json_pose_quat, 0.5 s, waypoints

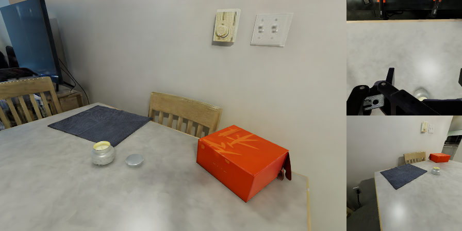R 293 15 423, -3 -1 -100, 3 100 -1, 88. Camera 339 -434 419, 75 51 -41, 57 -82 2
{"arm": {"position": [0.293, 0.015, 0.423], "rotation": [0.016, -0.013, -1.000, 0.006], "gripper": 0.088}}

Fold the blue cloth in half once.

{"arm": {"position": [0.347, 0.060, 0.383], "rotation": [0.013, 0.132, -0.991, 0.003], "gripper": 0.078}}
